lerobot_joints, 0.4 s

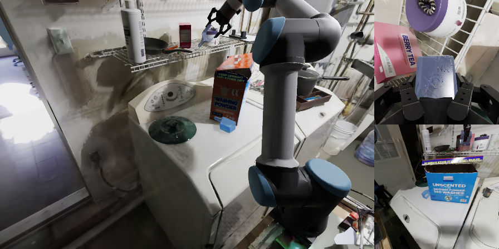R joints -217 -59 44 -97 -58 32, 773 -252 412, 58 22 -79, -69 -39 -61, 57. Camera -19 537 558, 64 -51 -57, -61 -79 2
{"j1.pos": -217.0, "j2.pos": -59.1, "j3.pos": 43.7, "j4.pos": -97.2, "j5.pos": -58.4, "j6.pos": 31.8, "grip.pos": 67}

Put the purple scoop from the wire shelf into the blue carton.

{"j1.pos": -218.7, "j2.pos": -60.9, "j3.pos": 45.8, "j4.pos": -97.3, "j5.pos": -57.3, "j6.pos": 33.3, "grip.pos": 20}
